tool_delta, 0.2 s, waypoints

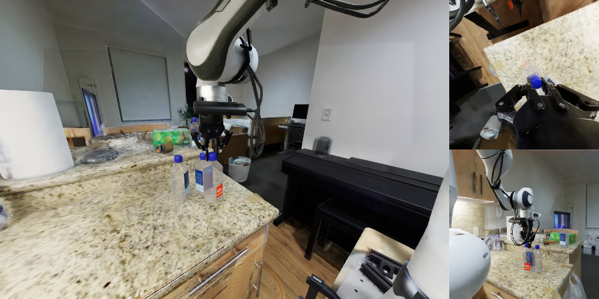R -39 165 459, 1 100 0, -96 1 -27, 31. Camera 363, 0 29 96, 100 -2 0

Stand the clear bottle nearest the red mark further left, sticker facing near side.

R548572493499500499469
